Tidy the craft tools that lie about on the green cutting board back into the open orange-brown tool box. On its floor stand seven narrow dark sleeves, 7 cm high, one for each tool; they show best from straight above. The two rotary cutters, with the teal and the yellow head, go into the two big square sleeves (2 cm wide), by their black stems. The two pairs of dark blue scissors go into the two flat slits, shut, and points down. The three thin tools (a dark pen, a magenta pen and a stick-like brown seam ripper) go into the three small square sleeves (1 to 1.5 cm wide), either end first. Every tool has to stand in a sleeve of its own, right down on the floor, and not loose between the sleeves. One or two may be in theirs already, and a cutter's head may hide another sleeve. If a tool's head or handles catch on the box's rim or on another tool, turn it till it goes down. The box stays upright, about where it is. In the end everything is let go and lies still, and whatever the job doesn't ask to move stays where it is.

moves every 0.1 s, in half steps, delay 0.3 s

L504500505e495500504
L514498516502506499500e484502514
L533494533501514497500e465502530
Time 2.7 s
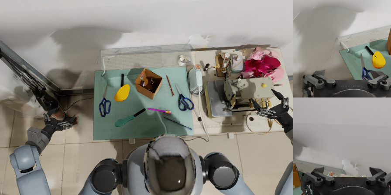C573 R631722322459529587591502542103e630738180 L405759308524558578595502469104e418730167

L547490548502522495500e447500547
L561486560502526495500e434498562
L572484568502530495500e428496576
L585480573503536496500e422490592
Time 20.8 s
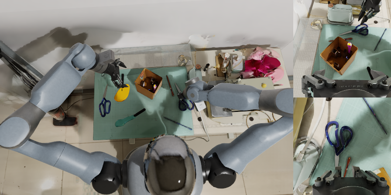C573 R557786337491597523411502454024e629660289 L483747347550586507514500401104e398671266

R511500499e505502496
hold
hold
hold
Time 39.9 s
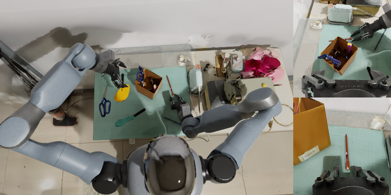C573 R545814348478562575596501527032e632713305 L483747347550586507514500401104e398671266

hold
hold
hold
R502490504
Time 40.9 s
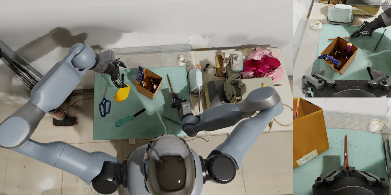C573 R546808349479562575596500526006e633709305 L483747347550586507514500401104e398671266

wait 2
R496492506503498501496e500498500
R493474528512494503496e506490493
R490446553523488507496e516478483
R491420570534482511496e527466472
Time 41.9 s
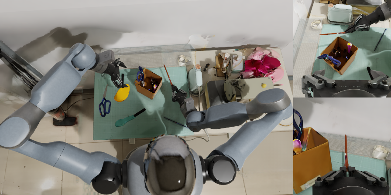C573 R541789360463542583591500541006e639701298 L483747347550586507514500401104e398671266

R497398504547454491496e539466433
R500418482544454486496e536474432
R505446464540456481496e534484435
R512472455534460477496e529490440
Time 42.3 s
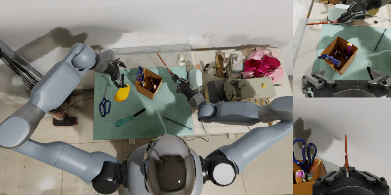C573 R537765365436514576573481565006e647694287 L483747347550586507514500401104e398671266

R518494454529466477496e524496447
R519506456522472481496e519500456
R517512465514478482496e515502466
R511508481508488489496e508500479
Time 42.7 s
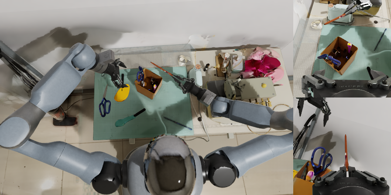C573 R538758355417508555546454576006e653691275 L483747347550586507514500401104e398671266

R507500497505496496496e503500492
hold
hold
hold
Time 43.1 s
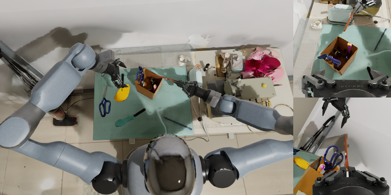C573 R540760350413511547534445576006e655691270 L483747347550586507514500401104e398671266

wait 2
R492498497503496496496e496496506
R471494489511484486496e488480521
R446490479524470471496e474456539
R430488473539458457496e458432551
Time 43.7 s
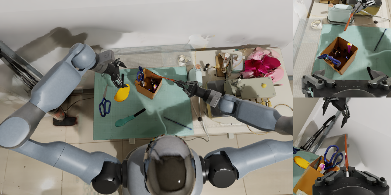C573 R540760350412512547533444576006e654689271 L483747347550586507514500401104e398671266

R426492471550450446496e442412556
R435498475559444437496e425394553
R451502485568442428496e409380541
R470502507574442423496e394372524
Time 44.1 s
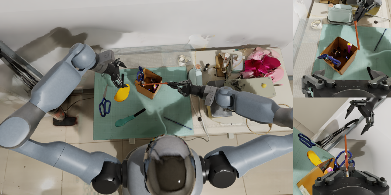C573 R527760344408530526493423564006e646678278 L483747347550586507514500401104e398671266

R484490527579444423496e381370505
R495476546580446427496e374376486
R500462560579450429496e373388469
R498448565576456436496e377404459
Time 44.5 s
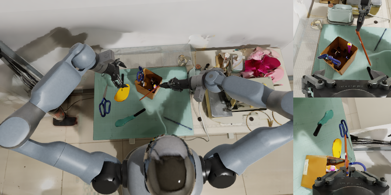C573 R521762344427567516433426505006e626654284 L483747347550586507514500401104e398671266

R493438561567460444495e388422451
R492442553554468455496e405442454
R490452540542476467496e427462462
R491466524526486481496e457478474
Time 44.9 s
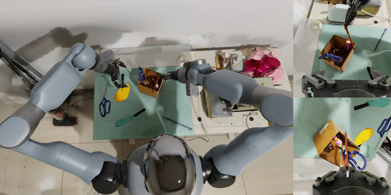C573 R522753357454581537416475451006e603635278 L483747347550586507514500401104e398671266

R494486507510494493496e484492490
hold
R498502496
R498502496
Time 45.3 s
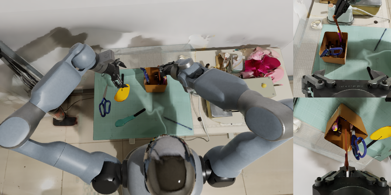C573 R521746363462579548420499440006e592629272 L483747347550586507514500401104e398671266

R498502496
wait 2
R505506511502484504496
R511512524506468508496
R524518537506468513496e573546547
R522516536506466513496e567548548
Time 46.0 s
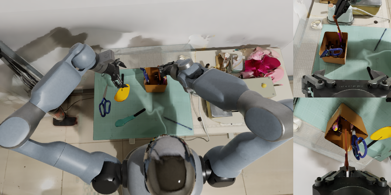C573 R519746362459578547425500434006e595630274 L483747347550586507514500401104e398671266

R521514539506466513496
R521514541507466510496
R523514540507468510496
R523516540508468512496
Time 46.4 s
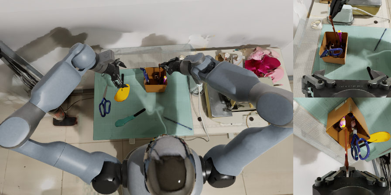C573 R523750368441572536445497416006e605638282 L483747347550586507514500401104e398671266

R518526529503482507496
R511534519
R500528504
R502524504
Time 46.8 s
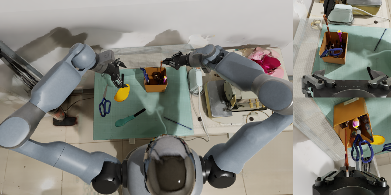C573 R526754374430567526464498407006e610646290 L483747347550586507514500401104e398671266

R502520504
R501518502
R502514504
R503512501
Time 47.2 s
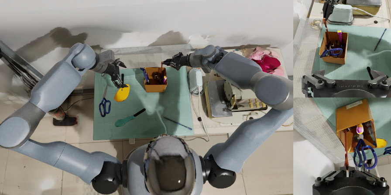C573 R526758374430566525465498407006e611649294 L483747347550586507514500401104e398671266

R503512501
R502514504
R503514501
R503508501
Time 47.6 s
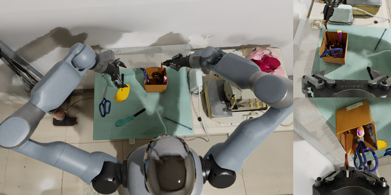C573 R526760374430566525465498407006e610650295 L483747347550586507514500401104e398671266

R504502503
hold
hold
R504504505501502502496
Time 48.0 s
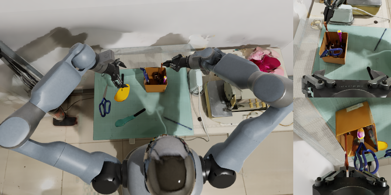C573 R526762374430566525464498407006e610651296 L483747347550586507514500401104e398671266

R507506506501504502496
R506510504
R502510499
R499510498
R499510498
R499512498
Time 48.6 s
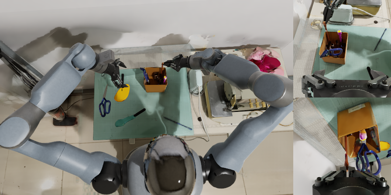C573 R527763375430566527463498407006e611652296 L483747347550586507514500401104e398671266

R501514497
R503512496
R505512496
R505512496
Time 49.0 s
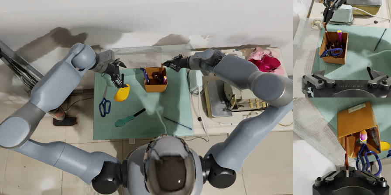C573 R527764375429565527463498407006e611652297 L483747347550586507514500401104e398671266

R505512496
R505512496
R505512496
R505512496
R505512496
R505512496
R505512496
R505512496
R505512496
R505512496
R505498496
R505484497
R505486497
R500490500
hold
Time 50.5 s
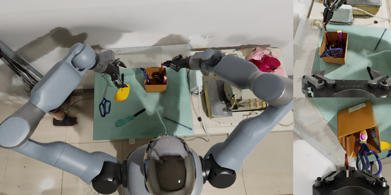C573 R527764375430566527463498407006e611652297 L483747347550586507514500401104e398671266

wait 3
R498500496
R497502495502500504496
R498506496
R501512497
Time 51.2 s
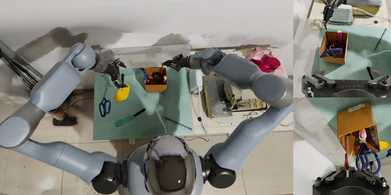C573 R527762375430566527463498407006e611651296 L483747347550586507514500401104e398671266

R500512500
R500512500
R500512500
R501512502
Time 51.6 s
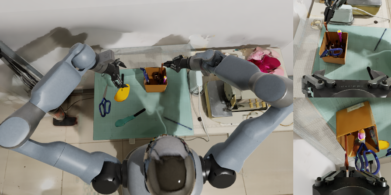C573 R527763374429564527463498407006e612652296 L483747347550586507514500401104e398671266

R501508502
R501504502
hold
hold
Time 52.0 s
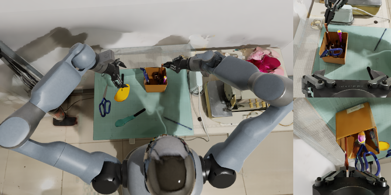C573 R527765374428564527463498407006e612653297 L483747347550586507514500401104e398671266

R501522502500500500506
R500540500
R501534497
R502526499
R501526502
